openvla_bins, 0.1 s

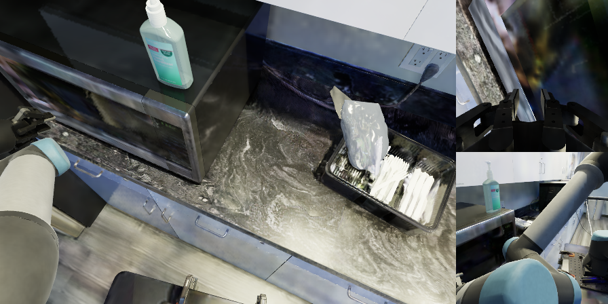R -459 -72 729, 27 -33 90, 59 -69 -43, 30. Camera 984, 0 -49 -87

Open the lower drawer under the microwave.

123 138 143 124 130 123 90
